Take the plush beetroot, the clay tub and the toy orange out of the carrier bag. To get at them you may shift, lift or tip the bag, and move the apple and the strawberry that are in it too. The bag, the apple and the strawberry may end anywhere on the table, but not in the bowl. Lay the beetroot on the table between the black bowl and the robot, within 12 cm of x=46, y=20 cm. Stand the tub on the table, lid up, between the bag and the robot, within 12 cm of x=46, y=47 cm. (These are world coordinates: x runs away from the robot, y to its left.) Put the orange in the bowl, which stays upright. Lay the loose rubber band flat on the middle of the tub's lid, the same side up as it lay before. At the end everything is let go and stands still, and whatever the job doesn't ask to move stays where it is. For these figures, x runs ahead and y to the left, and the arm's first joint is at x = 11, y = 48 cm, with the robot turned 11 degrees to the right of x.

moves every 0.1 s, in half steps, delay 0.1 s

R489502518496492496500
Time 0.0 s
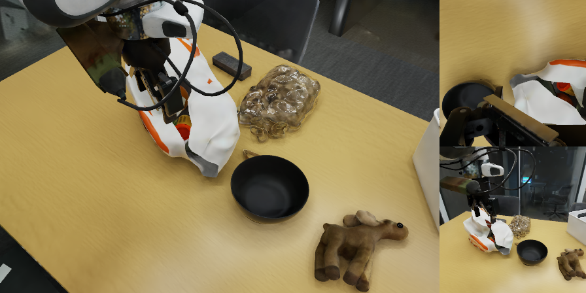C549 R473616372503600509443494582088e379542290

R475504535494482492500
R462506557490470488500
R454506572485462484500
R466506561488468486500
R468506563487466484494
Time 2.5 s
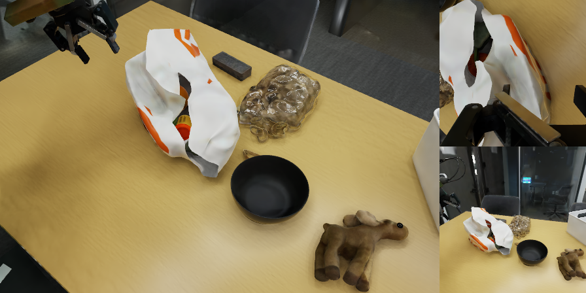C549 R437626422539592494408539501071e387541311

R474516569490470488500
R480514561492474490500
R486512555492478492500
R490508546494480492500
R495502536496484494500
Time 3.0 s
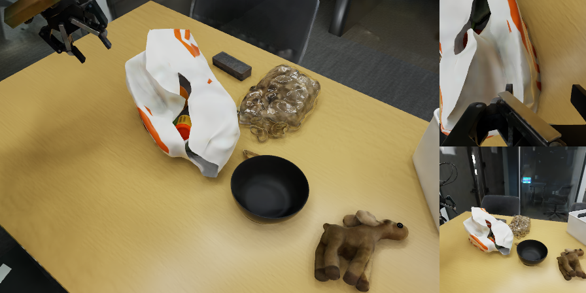C549 R431631432545589496412544483068e390542319

R495500532496486494500
R497498530498488494500
R497498528498488494500
R495500528498488494500
R495500528498488494500
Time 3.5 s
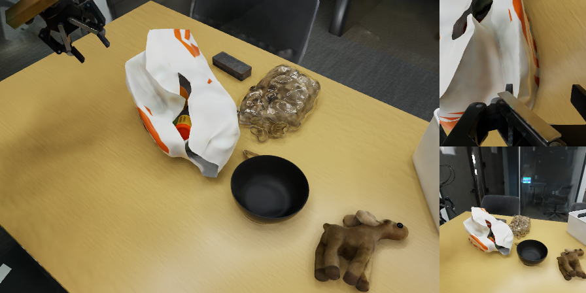C549 R430632435548588496414546477068e391543322

R495500528498488496500
R499496524498490496500
R503494520500492498500
R505492518
R505490516
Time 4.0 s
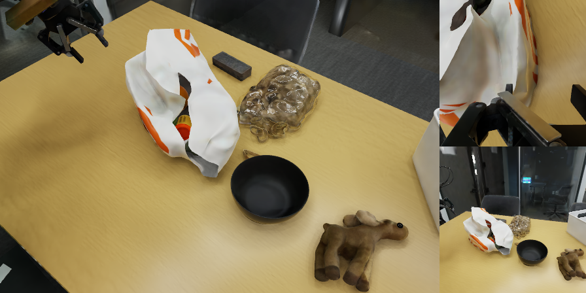C549 R428633437548588497415546474068e391544323

R504490514
R504490514
R504492512
R502496508
R502500506
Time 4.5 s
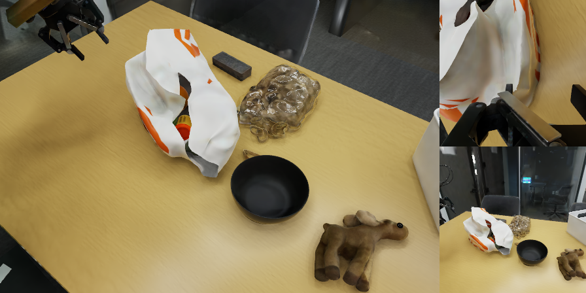C549 R429632438549587498416547472068e391544323

hold
hold
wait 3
R512516498500504500500
R526532497
R544554499500508500500
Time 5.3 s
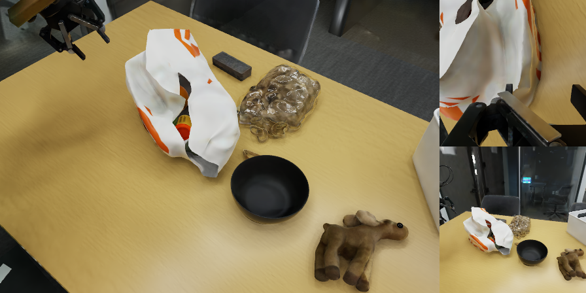C549 R430633439549587498416547472068e393544325

R558572498500512500500
R548562496502512500500
R542560495502512500500
R536554493502512500500
R532550493504510498500
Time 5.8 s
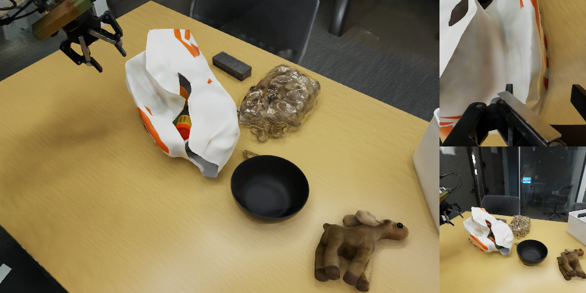C549 R438644439549587495415546474068e396546330

R532548493504508498500
R524536491504506498500
R522534489504506500500
R518530487504506500500
R518530487504506500500
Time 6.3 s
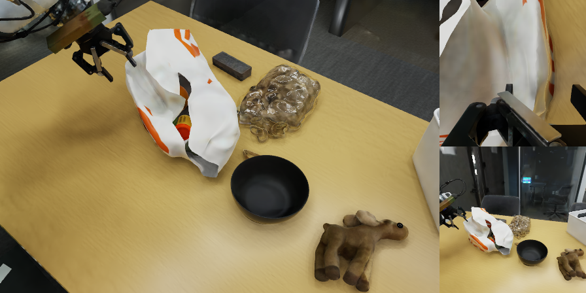C549 R442650440549587495415546475068e399548333

R514524488504506498500
R514522488504506498500
R512520488504506498500
R512522488504506500500
R514522488504506500500
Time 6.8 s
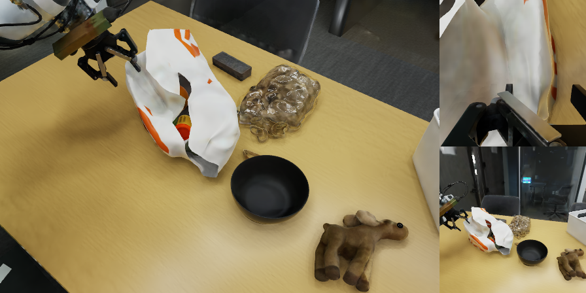C549 R444654440549587495415546475068e400549334

R516522487504506500500
R512518488504506500500
R508512488504506500500
R506508488504506498500
R504506488504506498500
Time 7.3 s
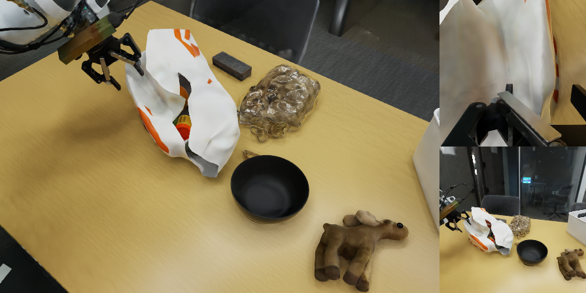C549 R446656439549587495415546475068e401549335

R504504488504506498500
R502504488504506500500
R504504488502506500500
R504500490
R502496492
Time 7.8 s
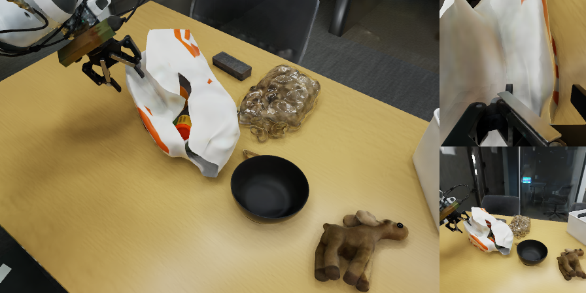C549 R446658439549587494414546477068e401549335

R500494496
R500496496
R500496496
R500496496
hold
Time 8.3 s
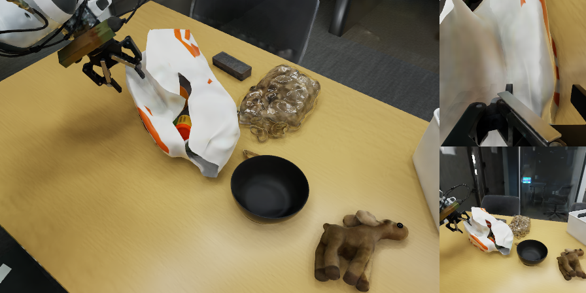C549 R446657438549587494414547478068e401549334

hold
hold
hold
hold
R498502502500500500460
R498500502500500500460
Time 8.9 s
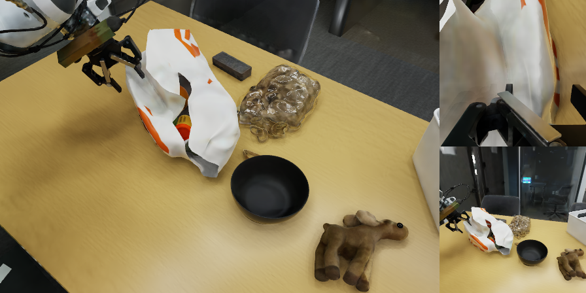C549 R446657438549587495415547478065e401549334

R500500502500500500460
R500500502500500500460
R498502502500500500460
R498504500500500500464
R498506500500500500471
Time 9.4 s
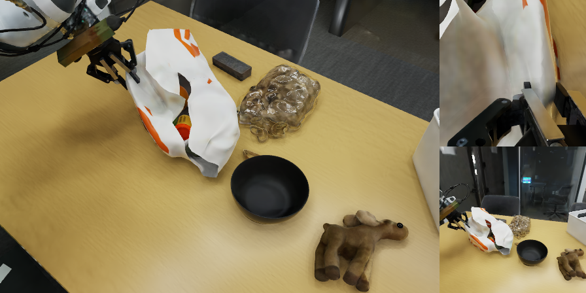C549 R446656438549587495415547478030e401549334

R498506500500500500471
R498506500500500500471
R498506500
R498506500
R498506500
R498506500
R498506500
R498504500
R498504500
R498504500
R498504500
R498504500
R498504500
R498504500
R490484508
R482464515
R467428521502498502490
R453392526506498504490
R445366518518498511490
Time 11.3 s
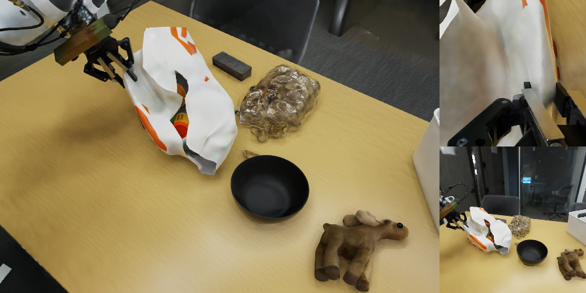C549 R443654440549587497414547479030e399547331

R442354504531494519490
R444354488539490523490
R447362474543488523490
R455374460545488523490
R458384453545488521490
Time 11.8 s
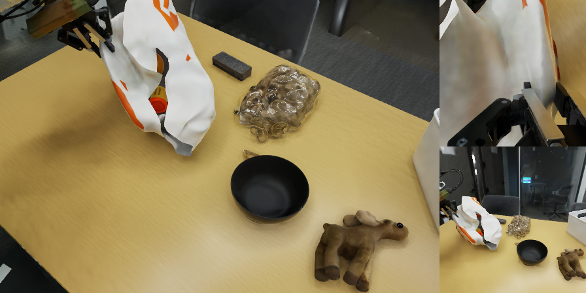C549 R431633443535592519408538487030e391543317

R464390447547488522490
R468394445547488522490
R472400439547488524490
R476404437549488524490
R486414430549490524490
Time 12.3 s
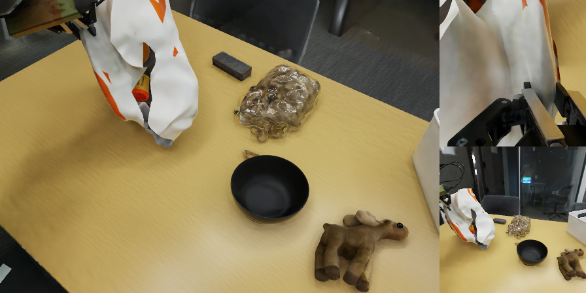C549 R426618436518587546403524493030e383541295

R492420428551490524490
R505430418551490524490
R513436412551490524490
R510448432539490515490
R512452434537490515490
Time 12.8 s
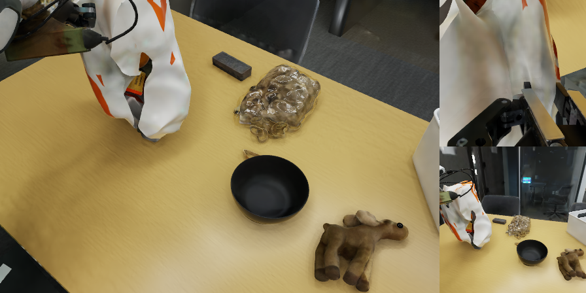C549 R428610424505574567401510497030e384545275

R514454437539492515490
R520456443539492515490
R522458445539492515490
R520464449534492513490
R518466453530492511490
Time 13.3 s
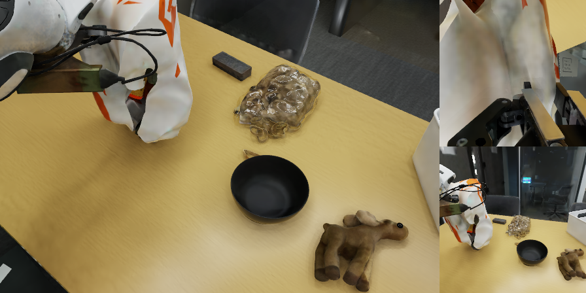C549 R434608412497560580400498497029e392554257

R519470457528492509490
R521474459528494509490
R525476463530494509490
R529480463530494509490
R529484469528494509490
